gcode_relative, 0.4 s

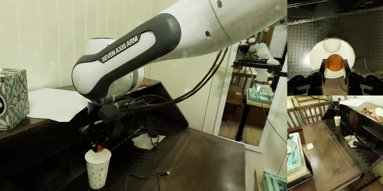R 625 155 148, 3 -4 -100, -18 -98 4, 30. Camera 282 568 495, 41 -86 -28, -88 -46 10

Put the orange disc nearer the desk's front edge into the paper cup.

G91 G1 X0.6 Y0.2 Z-0.2 A0.3 B0.0 C-0.2 S0.0
